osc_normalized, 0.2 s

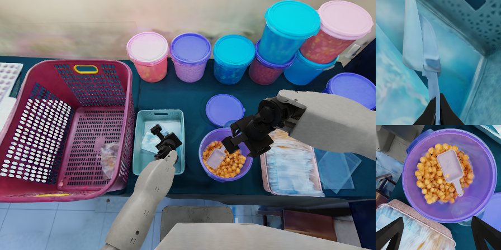R 362 -115 312, -9 14 -99, 87 49 -1, 74. L 480 156 42, 63 6 -77, 50 -79 34, 4. Base. Head 0 66. Camera 166 61 896, 41 1 -91, 1 -100 0

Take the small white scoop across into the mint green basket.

[0.023, -0.004, -0.117, 0.001, 0.018, 0.142, -0.52, -0.001, -0.003, -0.001, 0.006, -0.002, -0.006, 0.34, 0.000, 0.000, 0.000, 0.000, 0.000]
